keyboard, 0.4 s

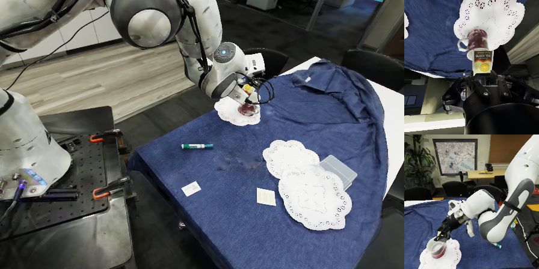R 262 499 814, 50 65 58, -74 -3 67, 55. Camera 677, 6 72 69, 100 -9 0

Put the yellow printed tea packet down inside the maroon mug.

> d7 f3 w20 i4 q3 l3 x40
